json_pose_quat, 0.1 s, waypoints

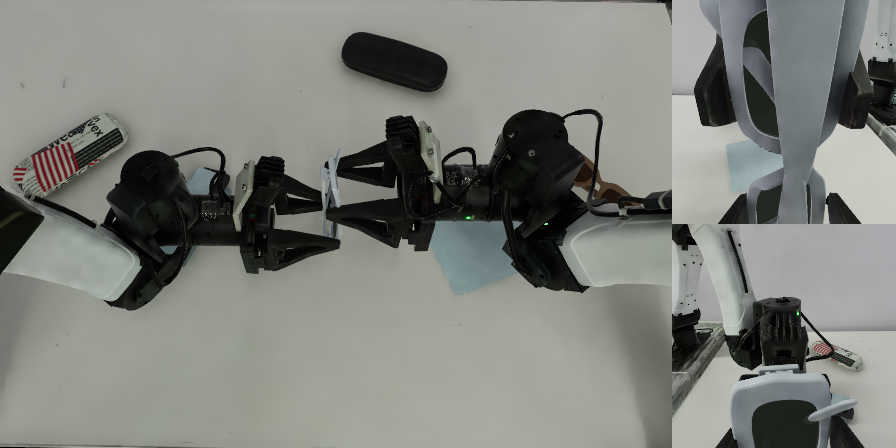R 297 -7 193, 1 100 -2, 100 -1 -1, 46. L 298 5 128, -1 -100 -1, -100 1 1, 46. Camera 2 -2 712, 45 0 -89, 0 -100 0
{"right": {"position": [0.297, -0.007, 0.193], "rotation": [0.496, -0.508, -0.499, -0.496], "gripper": 0.046}, "left": {"position": [0.298, 0.005, 0.128], "rotation": [0.503, 0.503, -0.501, 0.493], "gripper": 0.046}}

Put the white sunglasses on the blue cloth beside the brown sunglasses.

{"right": {"position": [0.294, -0.007, 0.193], "rotation": [0.501, -0.503, -0.501, -0.496], "gripper": 0.040}, "left": {"position": [0.299, 0.005, 0.128], "rotation": [0.500, 0.506, -0.500, 0.494], "gripper": 0.072}}
